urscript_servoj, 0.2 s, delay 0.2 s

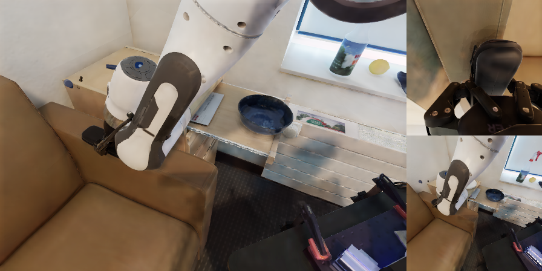R joints 39 65 0 -89 -8 183 3, 583 501 -34, 35 33 -88, -68 73 0, 57. Camera 73 427 468, 65 -29 -70, -35 -94 6
servoj([0.6863, 1.1298, 0.0021, -1.5535, -0.1356, 3.1900, 0.0466])
rq_move(84)

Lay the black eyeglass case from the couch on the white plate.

servoj([0.6673, 1.0565, 0.0131, -1.6116, -0.1415, 3.1746, 0.0362])
rq_move(207)
